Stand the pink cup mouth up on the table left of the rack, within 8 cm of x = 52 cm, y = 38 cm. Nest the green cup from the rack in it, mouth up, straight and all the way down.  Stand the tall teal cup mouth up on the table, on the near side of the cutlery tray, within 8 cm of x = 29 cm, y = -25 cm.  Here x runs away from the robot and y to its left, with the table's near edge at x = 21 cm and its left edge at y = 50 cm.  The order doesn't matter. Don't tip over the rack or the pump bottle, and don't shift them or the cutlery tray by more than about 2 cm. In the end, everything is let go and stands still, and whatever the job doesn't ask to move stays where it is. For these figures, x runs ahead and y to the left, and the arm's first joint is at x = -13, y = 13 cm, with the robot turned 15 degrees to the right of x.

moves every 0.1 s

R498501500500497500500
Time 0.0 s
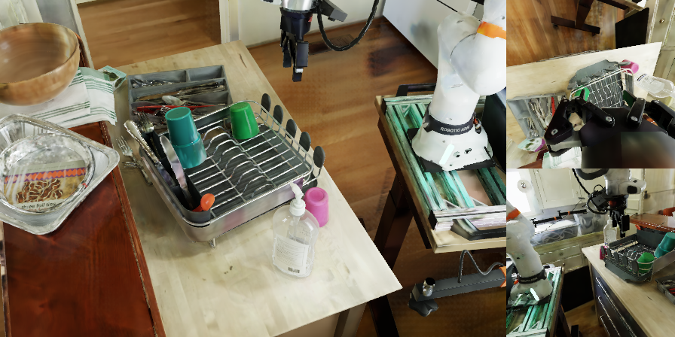C548 R525698505497597474522476405085e643602518

R497501501501495500500
R492503501502488501500
R488505502503482501500
R483506503504476501500
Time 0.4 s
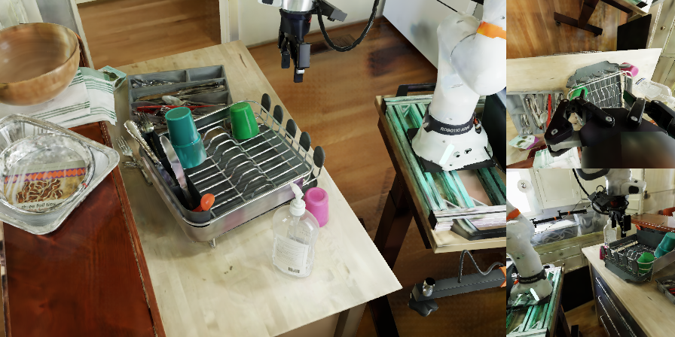C548 R525698505498597475529476407085e642602518

R478507505504474500500
R476507507505472500500
R476507508505472499500
R476507508505471499500
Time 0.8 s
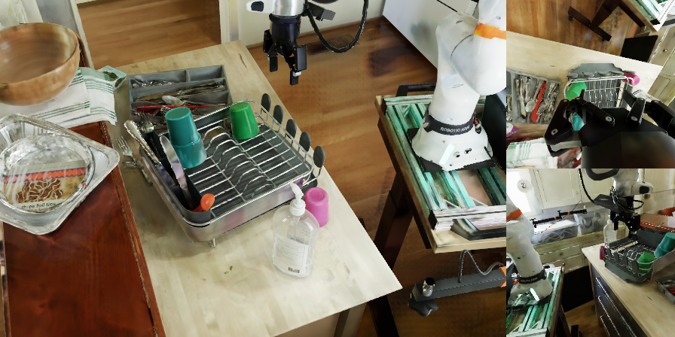C548 R519701505501598478555481419085e634601517

R477506507505471499500
R477506507506471499500
R477505507506471499500
R477505507506472499500
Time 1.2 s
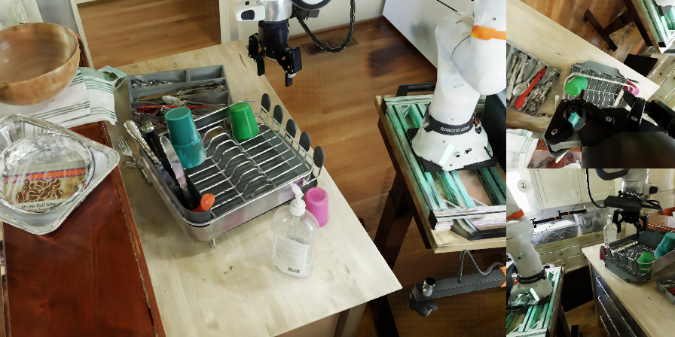C548 R514703506505599484576486437085e626602515

R477505508505472499500
R477505508505472499500
R478505508505471499500
R478505508506471499500
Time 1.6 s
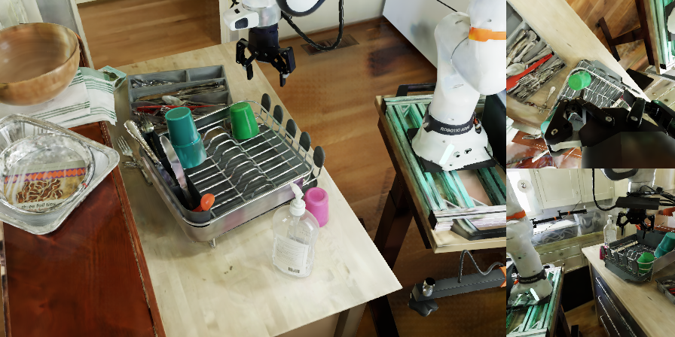C548 R509705507507599490591489459085e619603513

R477505508506471499500
R477507507506471499500
R477508507505472499500
R477512507505472500500
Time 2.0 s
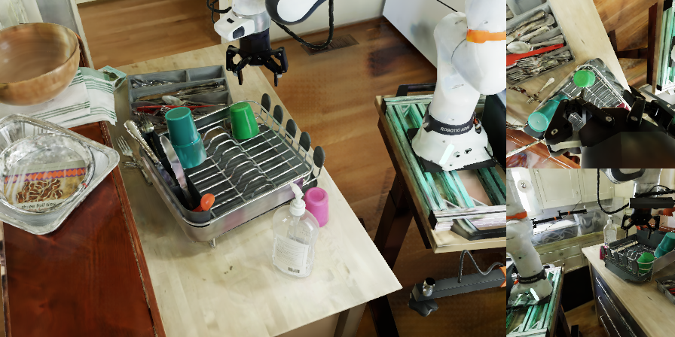C548 R505707508508600495598491482085e614604512

R476514507505472500500
R475516506505472501500
R475516505505474501500
R477513504504479502500
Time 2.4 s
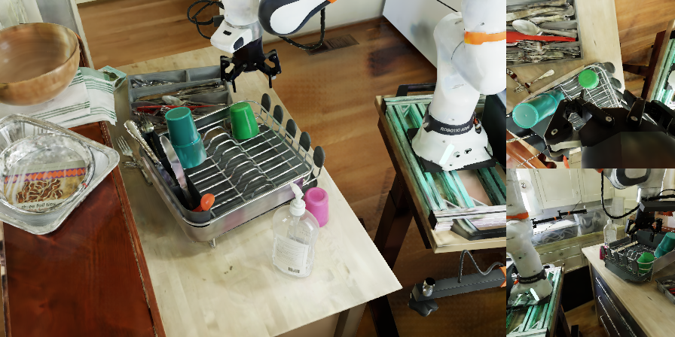C548 R501712509509600502599491510085e608606510

R479511504504482502500
R481508504503485502500
R482507504503486502500
R483506503503487501500
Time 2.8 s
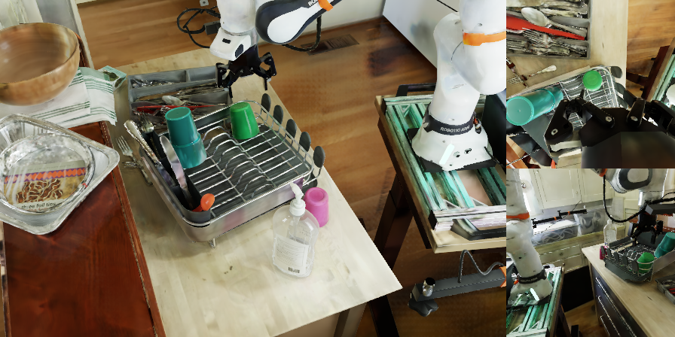C548 R498715510508600505597492524085e605607509

R484505503503490501500
R484505503503490501500
R484505503503490502500
R485504503502492502500
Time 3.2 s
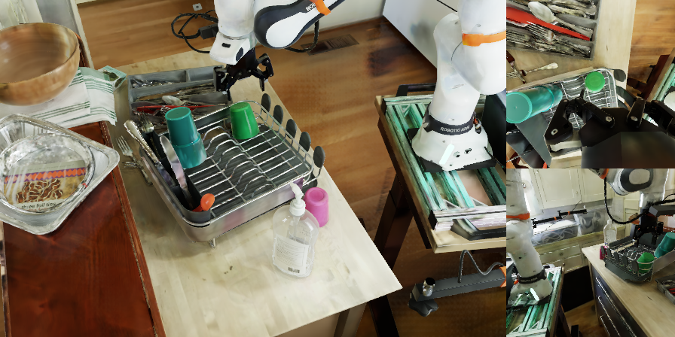C548 R496717510507600507594491532085e603608509

R487502502502495501500
R489501502502496501500
R490500502502497501500
R490500502
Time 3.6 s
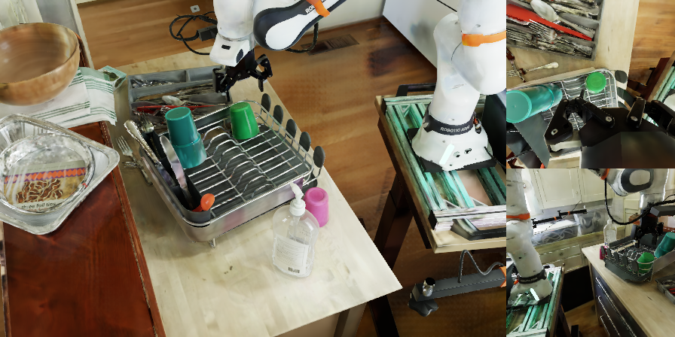C548 R496717510507600507594491534085e603608508

R490500502
R491500502
R494500501
R496500501
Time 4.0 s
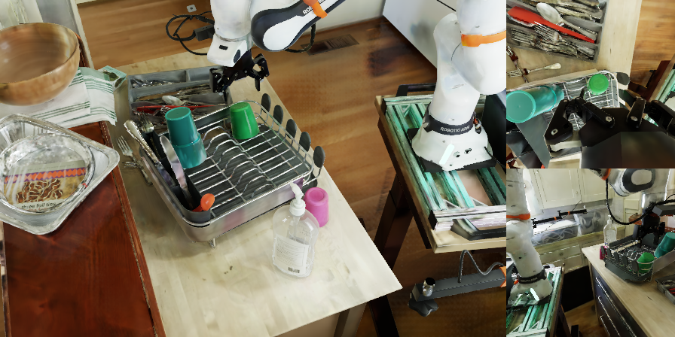C548 R494717510506599509593492536085e601608508

hold
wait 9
R502503500
R502507500
R502517501499499500493
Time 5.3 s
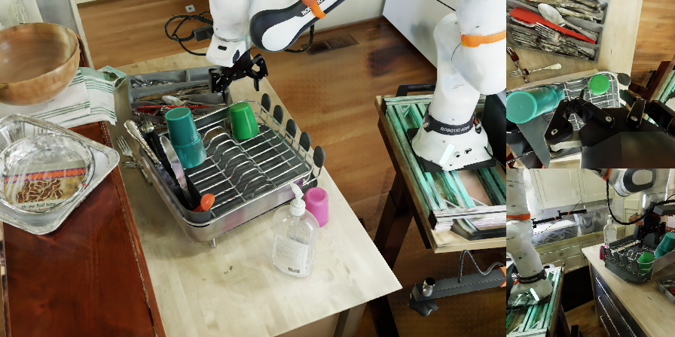C548 R493718510505599509593492536084e601609508

R502526501499499500493
R502525501499499500495
R502526501
R501523501
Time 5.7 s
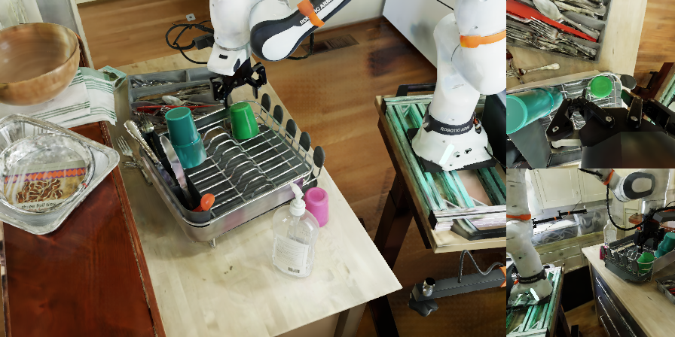C548 R493724511506599509592491537078e599610507

R501521501499499500500
R501518501
R501516501499500500495
R501515500499500501495
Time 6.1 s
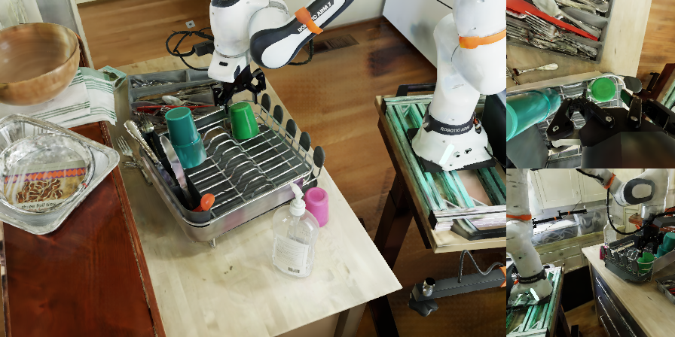C548 R493728511506599510592491538074e597611507

R502514500
R502514500
R503513500
R502512500
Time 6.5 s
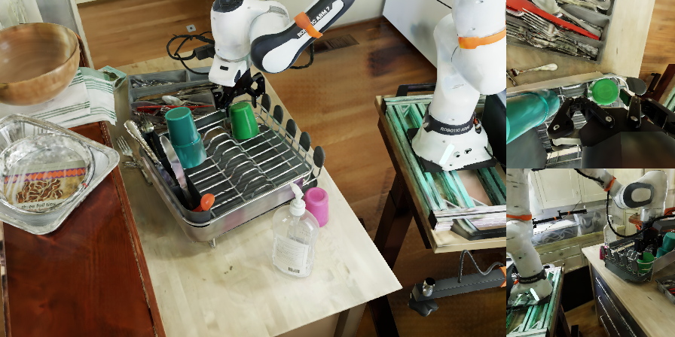C548 R493731511505599510592491538072e596611506

R502509500
R502507500
R502505500
R502504500
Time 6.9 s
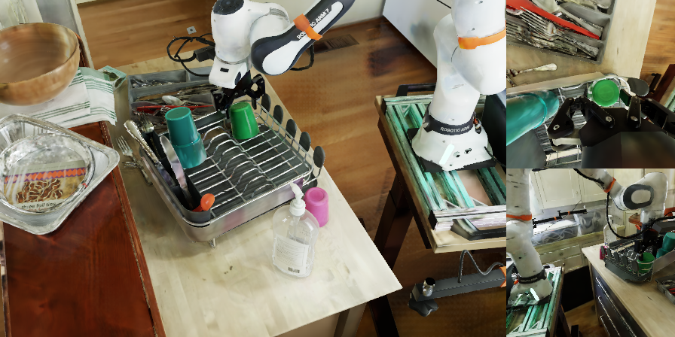C548 R493732511505599510592491538072e595612506

R502503500
R502502499
R501501498
R501500497
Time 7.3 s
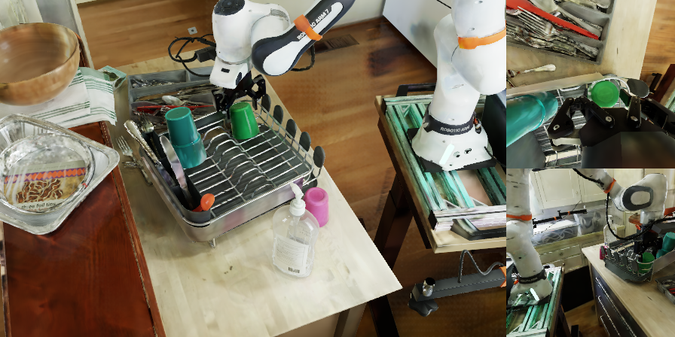C548 R493733511505599510592492538072e595612506

R500500497
hold
hold
hold
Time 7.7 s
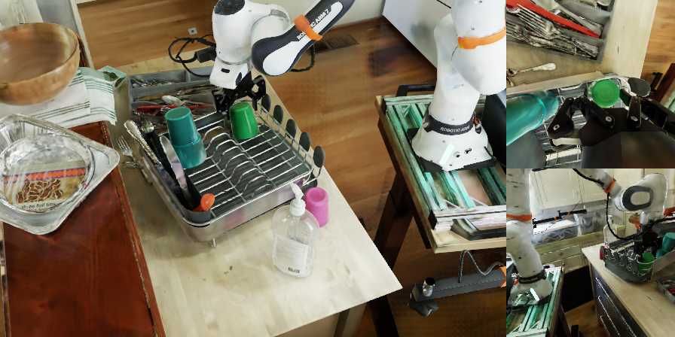C548 R493733511505599509592492538072e595612507

hold
hold
R500499500500500500460
R500499500500500500460
R500499500500500500460
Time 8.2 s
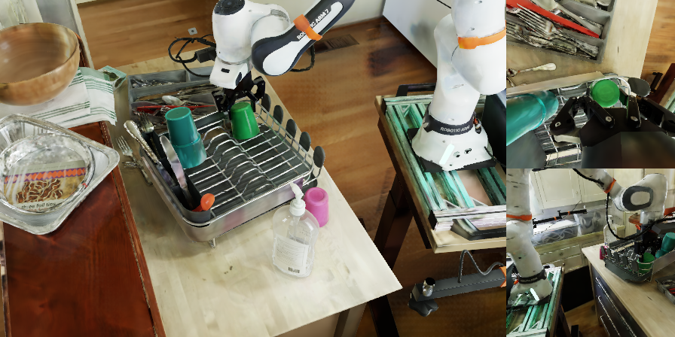C548 R493733511505599509592492538063e595612507

R500499500500500500460
R500499500500500500460
R500499500500500500460
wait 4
R500494499
R500488498
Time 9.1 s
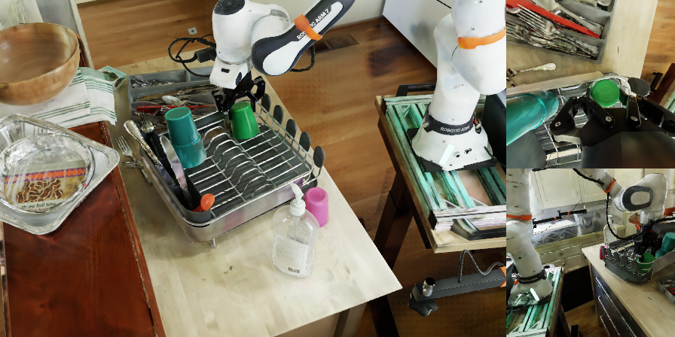C548 R493733511505599509592492538063e596611507

R500474495
R501462491
R504452479
R506448468
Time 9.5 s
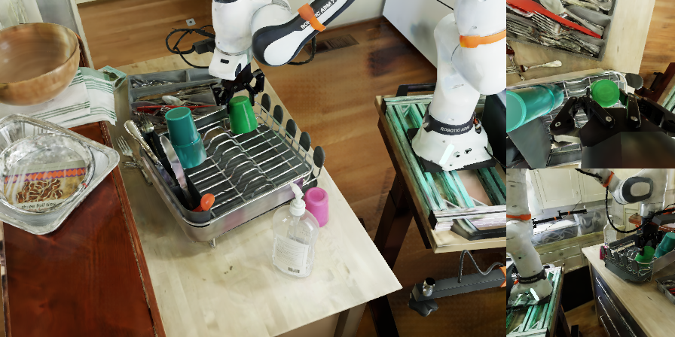C548 R492726508503600508592494539063e598610507

R508448452502500498490
R510451442503500499490
R511453436504500499490
R511455437505500499490
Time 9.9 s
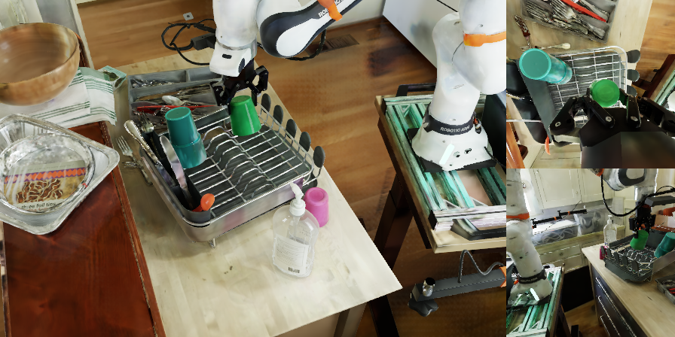C548 R495709488502600506591495542063e605607505

R509461447506501499490
R506466457507502499490
R504471464507502500490
R501479477506502500490
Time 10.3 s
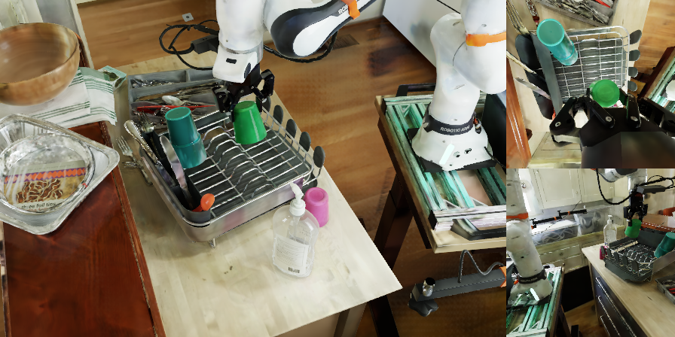C548 R497699472502600507590495544063e607607503

R499485475506502499490
R498489471507502499490
R496491464507502499490
R495495471507502499490
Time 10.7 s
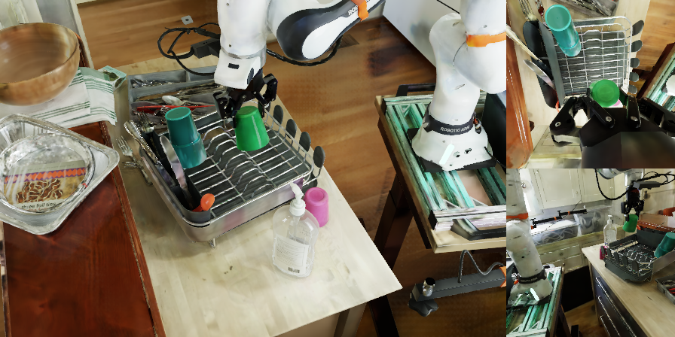C548 R498695462502600508589495545063e606607500

R493499469507501499490
R491501467507501500490
R490502461507501500490
R490502467507502500490
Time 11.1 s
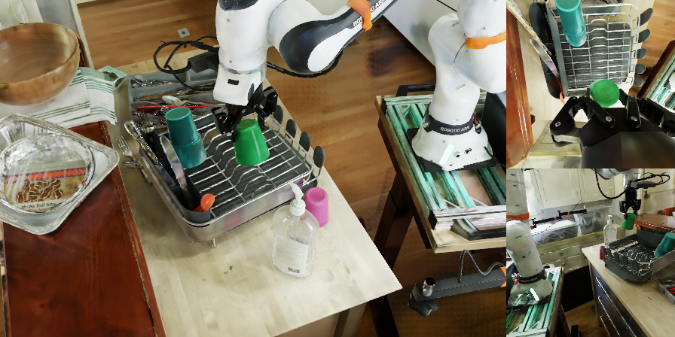C548 R498695450502600509588494547063e603609496

R490502466508502500490
R489502464508502500490
R488501460508502500490
R489501466507502500490
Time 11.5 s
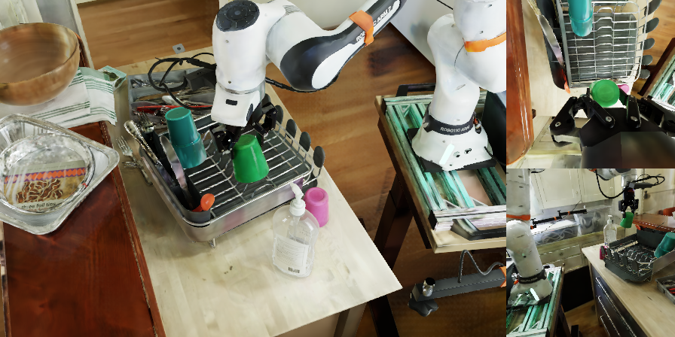C548 R497695438502599511588493548063e598613491

R488502465507502500490
R488502463507502501490
R487502458507501501490
R488502465507502501490
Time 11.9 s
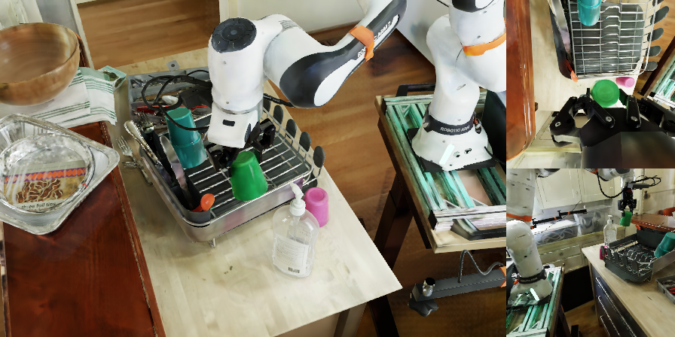C548 R497696426502599512587492549063e593618485

R487509465508501502490
R485515465509500504490
R485519464509500505490
R485528466510499506490
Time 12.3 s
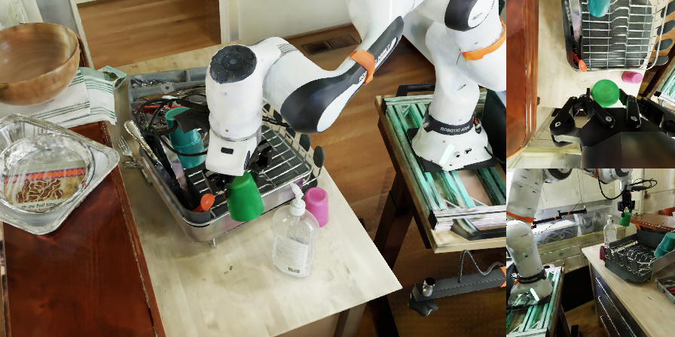C548 R495700415500599515585492552063e589624479

R484534470510499507490
R483539473510498509490
R483531480508499508490
R482532480508498510490
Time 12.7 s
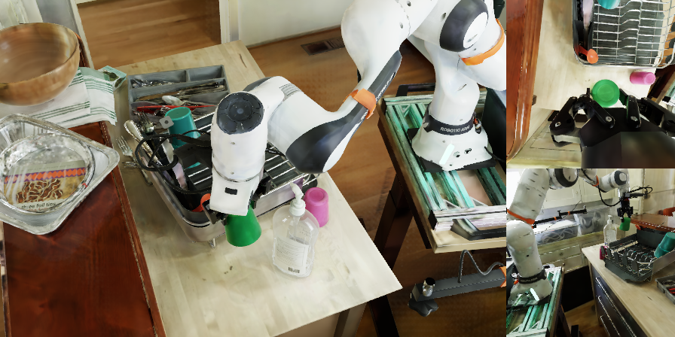C548 R493710408495598521583492555063e586631472

R481532479508498511490
R480536477508497512490
R482531480507498511490
R482534479507498511490
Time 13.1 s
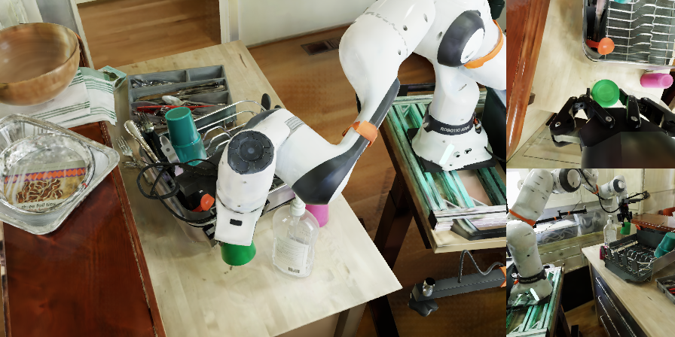C548 R491719403489596525581494559063e585636468

R481535479508497512490
R480538477508497512490
R482530480507498511490
R483530482506499510490
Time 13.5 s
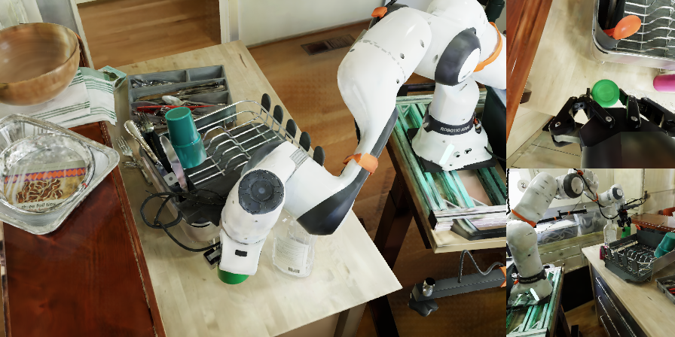C548 R489730398482594529578496562063e583643463

R483527485505499510490
R484524487505499509490
R485522489504500509490
R487519491504501508490
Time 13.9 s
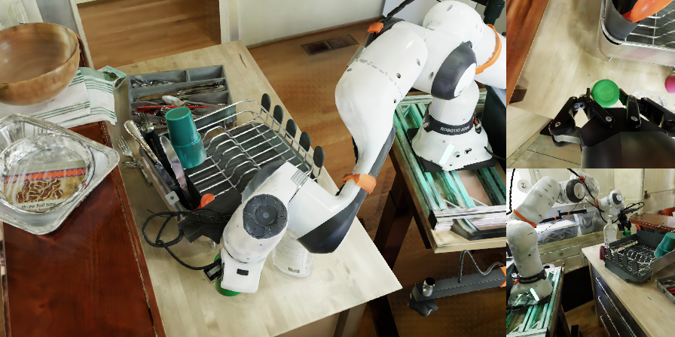C548 R488738395478593530577497564063e582649459

R488515493503501507490
R489512495503501507490
R489510495502501507490
R490509496502501507490
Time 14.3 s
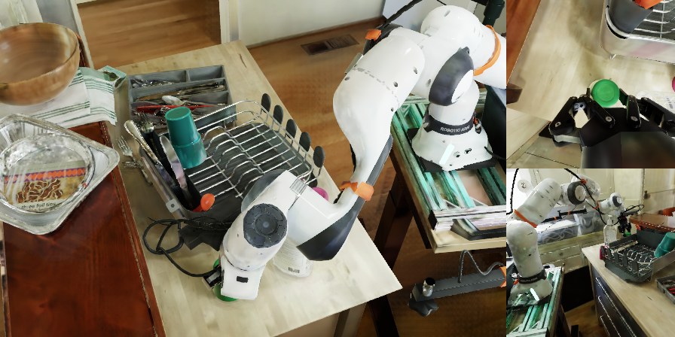C548 R487743394477593531576497564063e582652458

R491507496503501507490
R492507497503501506490
R492508497503502506490
R492506497503502506490
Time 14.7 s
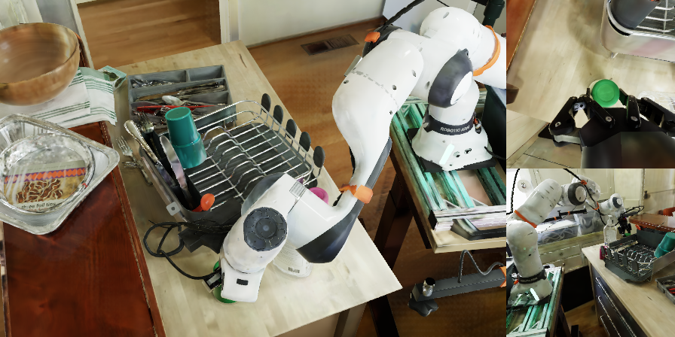C548 R487745394478592531577497564063e582652458

R491504496502501506490
R491502496502501506490
R491502496502501506490
R492502497503501506490
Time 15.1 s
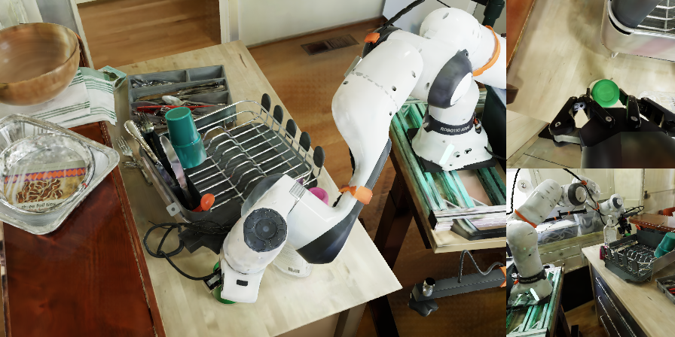C548 R487745394477592531577498564063e582653458

R492502497503501506490
R493502497502501505490
R495501497501501504490
R497501498
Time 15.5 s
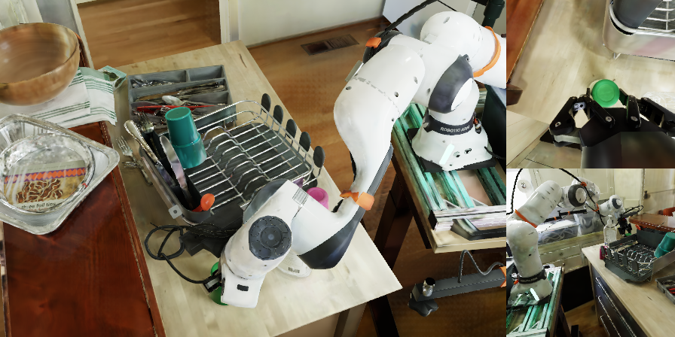C548 R485745393473591533577500564063e582655457

R498501500
hold
hold
hold
hold
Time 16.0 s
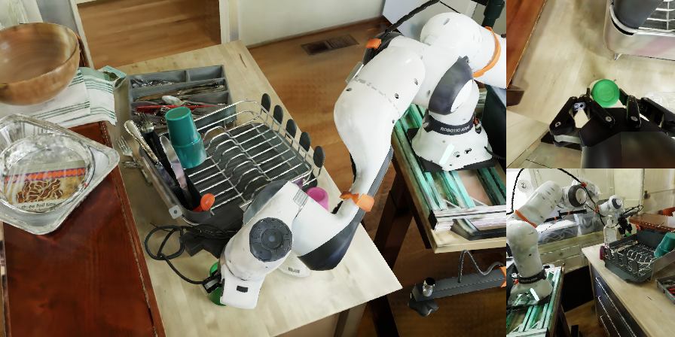C548 R485745393472590533577501563063e582655456

R501501501500500499522
R501501501500500499522
R501501501500500499522
R501500501500500500515
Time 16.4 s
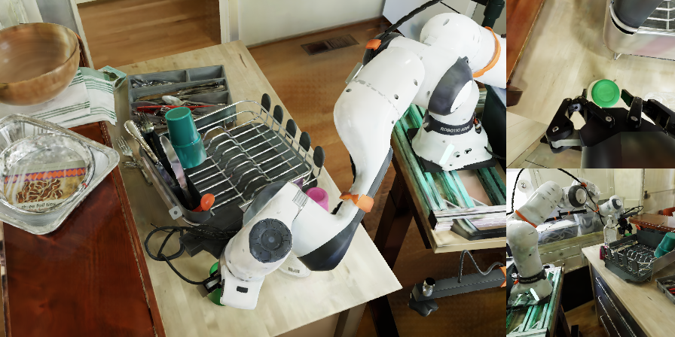C548 R485746393473590533577500563078e582655456

R500498500500500500507
R500497500
R500497500
R500497500
R501498500
R501498500
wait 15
R501494501
R502488501501499501500
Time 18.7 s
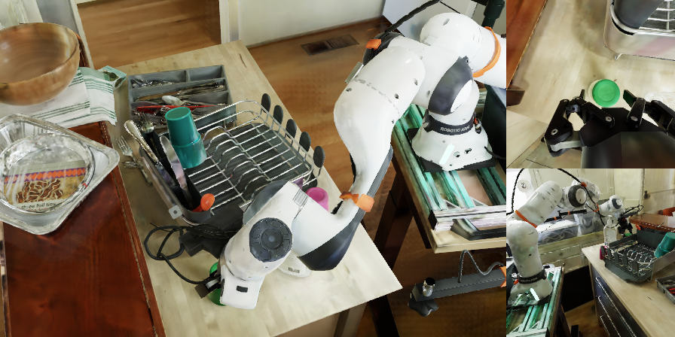C548 R484745393472590533577501563085e582655456

R503470501503499502500
R506455501504498503500
R510439503505498503500
R513428505506497503500
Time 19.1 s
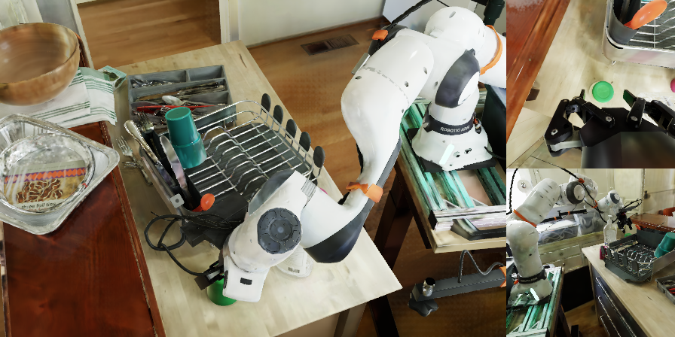C548 R485735393469589534577502564085e584651457

R515423509506496503500
R516421512507495503500
R516422515507495502500
R517423515507495502500
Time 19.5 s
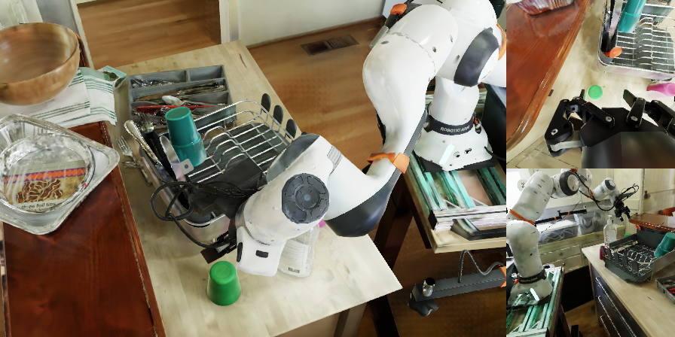C548 R489708394464585538574502567085e590639459

R517425515507495502500
R518427515507495502500
R526441520506496503500
R534454525506496503500
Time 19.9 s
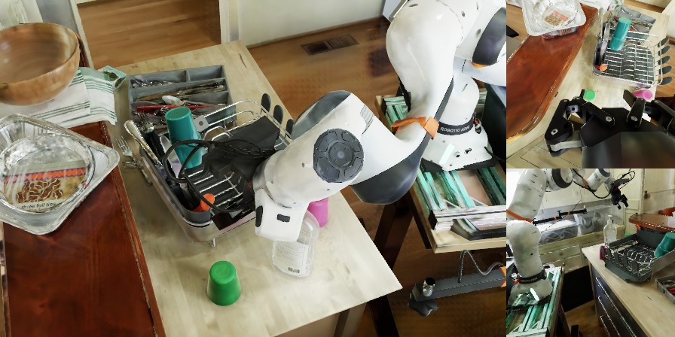C548 R493687397460582540572502569085e596631462

R541474530506496503500
R545489534505497503500
R547499536504498504500
R537504529502498503500
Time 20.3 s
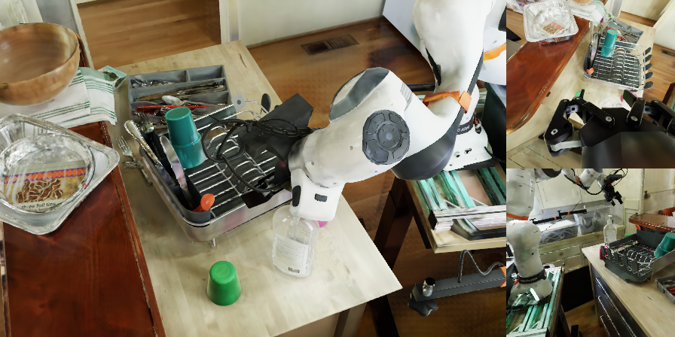C548 R506679405456578545570499571085e606619471

R536506528501498504500
R536506527501498504500
R539506528501498505500
R533505522500497504500
